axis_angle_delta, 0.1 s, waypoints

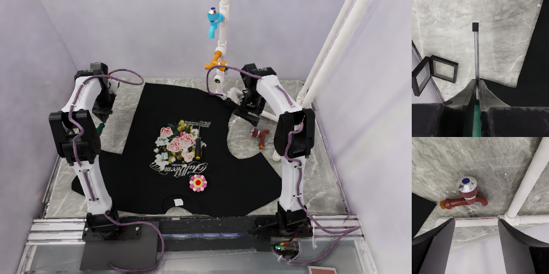R 421 -239 115, 11 -3 -99, 91 -39 11, 60. L 419 385 111, 21 18 -96, -10 -97 -20, 5. Camera -190 9 945, 53 -4 -85, -2 -100 3

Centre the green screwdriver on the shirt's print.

right position: -1.3 -0.5 -2.5; rotation: -0.31 0.77 0.56 10.1; gripper: 6.1
left position: 0.4 -3.0 4.2; rotation: 0.59 -0.78 0.20 8.0; gripper: 0.0
